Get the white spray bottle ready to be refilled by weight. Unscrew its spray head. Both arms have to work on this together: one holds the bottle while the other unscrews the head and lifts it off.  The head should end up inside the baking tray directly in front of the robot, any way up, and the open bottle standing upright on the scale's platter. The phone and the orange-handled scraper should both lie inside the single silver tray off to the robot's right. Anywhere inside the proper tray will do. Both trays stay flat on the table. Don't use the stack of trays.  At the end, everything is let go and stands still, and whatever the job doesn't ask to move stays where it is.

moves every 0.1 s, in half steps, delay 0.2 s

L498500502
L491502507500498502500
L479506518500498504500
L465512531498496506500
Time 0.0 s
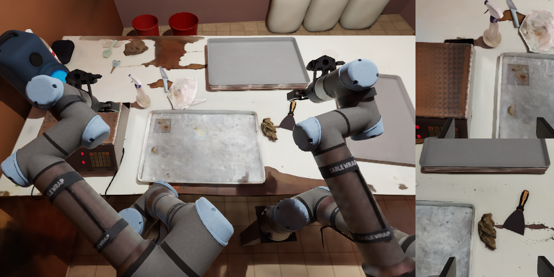C560 R589659385499587549600499504088 L403663372497588547600500507088

L450518546497494510500
L437526563497492512500
L428532579497490516500
L420538596499488518500
L417546612500486520500
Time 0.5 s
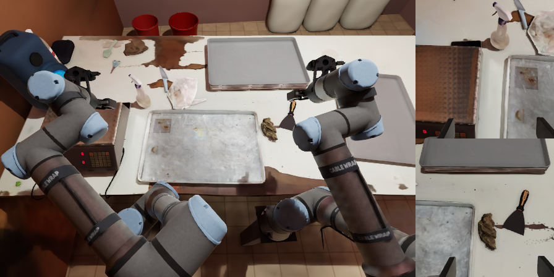C560 R589659385499587549600499504088 L396665378492588546599504510088

L416552626502482522500
L421560640504480522500
L428568653508478525500
L439576664512478525500
L453582671516476525500
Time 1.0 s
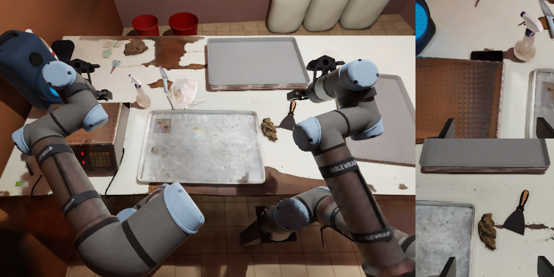C560 R589659385499587549600499504088 L384672396478587545597515518088

L468590674520476526500
L486596675524474524500
L507602671528474522500
L525608662532474521500
L544612652535474519500
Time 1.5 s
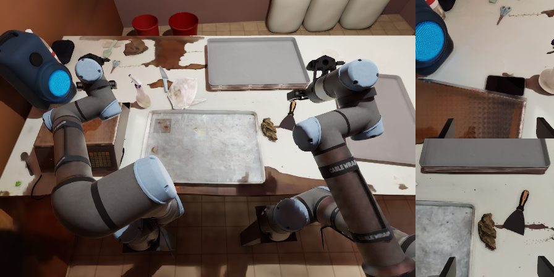C560 R589659385499587549600499504088 L378684420463579549592524531088

L562616637539474517500
L577616620541474515500
L588618601543476513500
L598616582543476509500
L603614562546478508500
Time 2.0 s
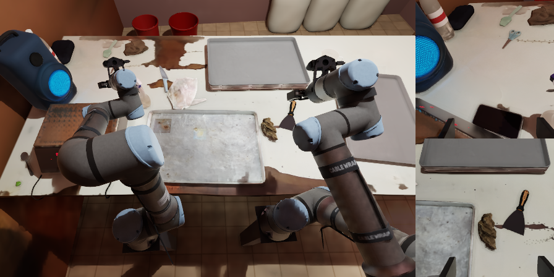C560 R589659385499587549600499504088 L385702444447563557583526549088

L607612542544480503500
L606606526544482501500
L604600510542484501500
L596592498538484499500
L587584489536486499500
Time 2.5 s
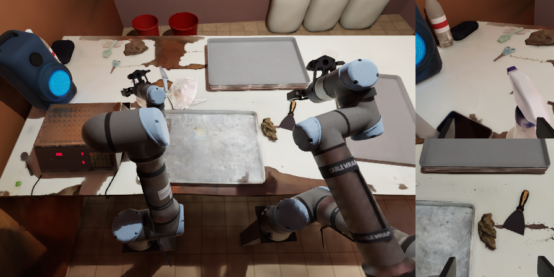C560 R589659385499587549600499504088 L399717452440549563577516561088

L576574482532488499500
L564564481526490498500
L550550480522492498500
L535536485514494497500
L523524490510496499500
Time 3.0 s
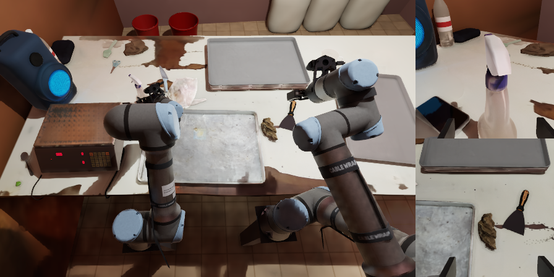C560 R589659385499587549600499504088 L413730451435537566572503569088

L513514493
L506508496
L502504498
hold
hold
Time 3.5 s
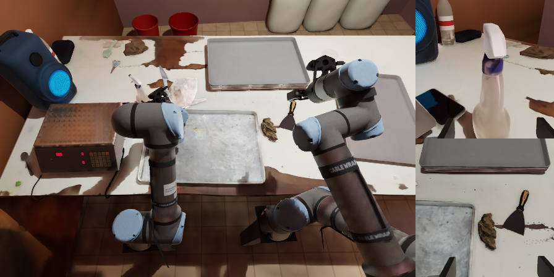C560 R589659385499587549600499504088 L416732450434535567571500570088

hold
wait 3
L469514538
L406544603
L371560634
L385554617
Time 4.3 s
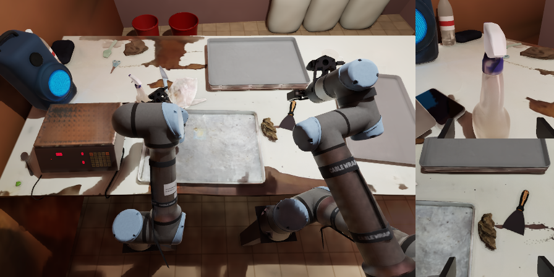C560 R589659385499587549600499504088 L415733451434534567571500570088

L415540582
L450524546
L474514522
L489506509
hold
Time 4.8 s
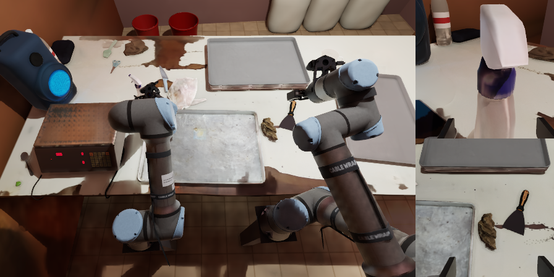C560 R589659385499587549600499504088 L399740467434534567571500570088

L506498494
L511496491
L511496491
L509494493
L506492494
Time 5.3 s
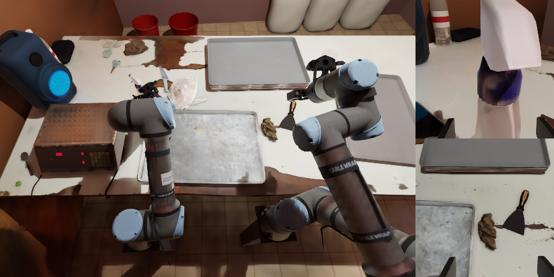C560 R589659385499587549600499504088 L399741467434535567571500570088

L502494498
hold
hold
hold
hold
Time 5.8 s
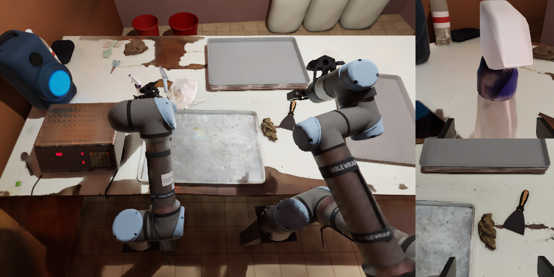C560 R589659385499587549600499504088 L400740466434534567571500570088

hold
L498500502500502500460
L498502502500502500460
L500502500500502500460
hold
L500502498498500500460
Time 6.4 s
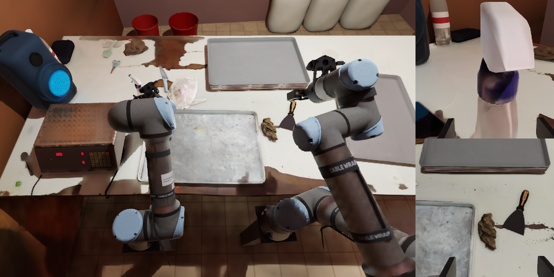C560 R589659385499587549600499504088 L399740467434534567572500570075

L500504498498500500460
L500504498498500500460
L500504498498500500460
L500494498498500500460
L500484498
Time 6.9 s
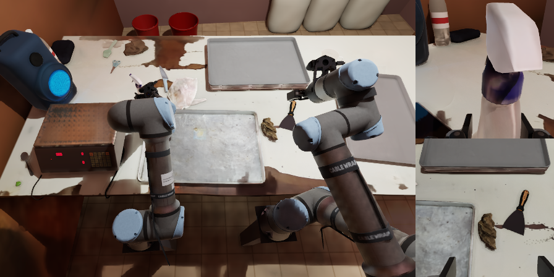C560 R589659385499587549600499504088 L399740467435534568572500570053

L500476498
L500466500
L500458500
L500456500
L500464500
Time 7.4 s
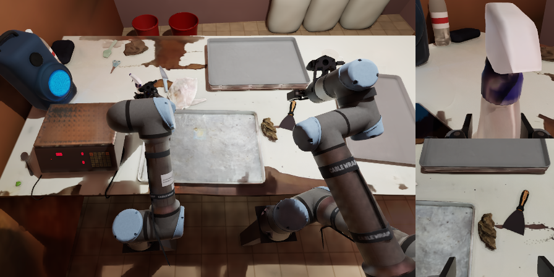C560 R589659385499587549600499504088 L399738467435535567572500569053

L500474500
L500482500
L500488500
L500492500
hold
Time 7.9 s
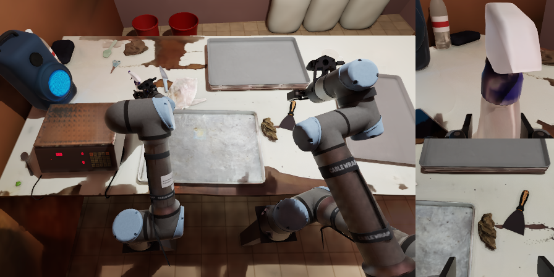C560 R589659385499587549600499504088 L399734467435535567572500569053

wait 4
L506498500500502500490
L518484495498510498490
L539460487496520496490
L566432475494536496490
L594408455494550496490
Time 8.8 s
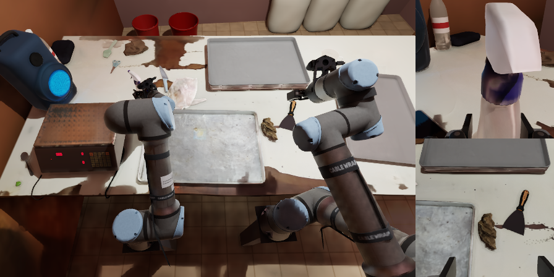C560 R589659385499587549600499504088 L400732466436535568573500568053

L622388431494562496490
L650376403494574496490
L674370373496582496490
L641400393496564498490
L655406370498568498490
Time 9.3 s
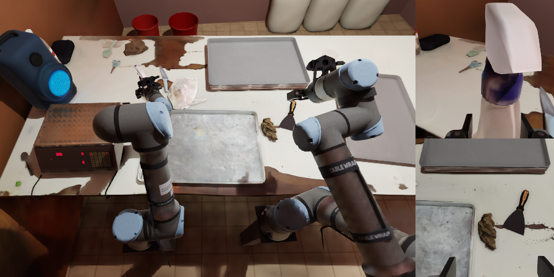C560 R589659385499587549600499504088 L417716457460539583590500544053

L666412346500570498490
L683414320504576500490
L648434351504562500490
L649442339506562500490
L645452337508558501490
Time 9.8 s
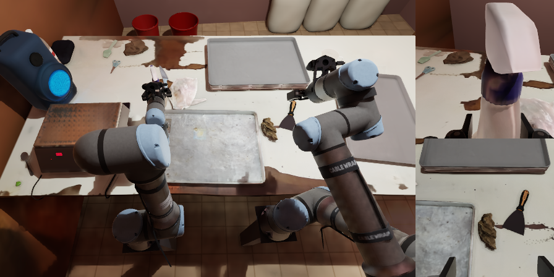C560 R589659385499587549600499504088 L439703438490540591599499512053

L641460334508558501490
L626468345508552501490
L598478377506540500490
L565488417504526500490
L538494451502516500490
